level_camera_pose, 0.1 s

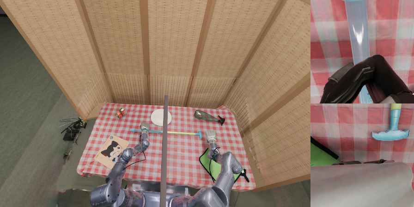R 478 1182 532, 0 100 0, 8 0 100, 0, tips -2 98 101, -19 105 136, -26 79 95, -37 81 73, -56 79 71. L -76 1219 630, 8 100 -2, 15 1 99, 25, tips 13 93 115, 31 118 137, 29 79 81, 42 79 68, 57 78 57. Camera 1232, 1 79 62, 100 -1 0
R620795383500600500508500600000t500500500i500500500m500500500r500500500l500500500 L481805407508600498515501599025t500500500i500500500m500500500r500500500l500500500

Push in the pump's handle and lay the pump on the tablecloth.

R620796383500600500508500600000i500501500 L481804407508600498515501599000
